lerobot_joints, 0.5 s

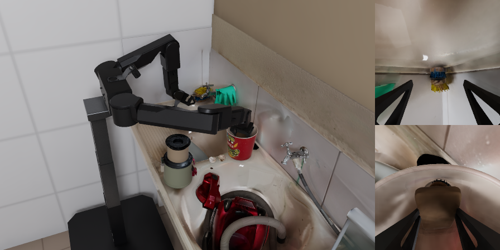R joints -92 38 113 -67 -96 13 56, 578 -257 367, 19 17 -97, 63 -77 0, 61. L joints -73 -177 -6 102 16 4 -46, 501 292 310, 74 27 -62, -34 94 -1, 99. Camera -212 -1445 1393, 31 76 -56, 93 -38 0
{"right_j1.pos": -92.2, "right_j2.pos": 38.4, "right_j3.pos": 112.9, "right_j4.pos": -66.7, "right_j5.pos": -96.2, "right_j6.pos": 12.7, "right_j7.pos": 55.8, "right_grip.pos": 61, "left_j1.pos": -73.2, "left_j2.pos": -176.8, "left_j3.pos": -6.4, "left_j4.pos": 101.7, "left_j5.pos": 15.8, "left_j6.pos": 3.9, "left_j7.pos": -45.7, "left_grip.pos": 99}

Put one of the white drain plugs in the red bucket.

{"right_j1.pos": -92.2, "right_j2.pos": 38.4, "right_j3.pos": 112.9, "right_j4.pos": -66.7, "right_j5.pos": -96.2, "right_j6.pos": 12.7, "right_j7.pos": 55.8, "right_grip.pos": 80, "left_j1.pos": -73.2, "left_j2.pos": -176.8, "left_j3.pos": -6.4, "left_j4.pos": 101.7, "left_j5.pos": 15.8, "left_j6.pos": 3.9, "left_j7.pos": -45.7, "left_grip.pos": 99}
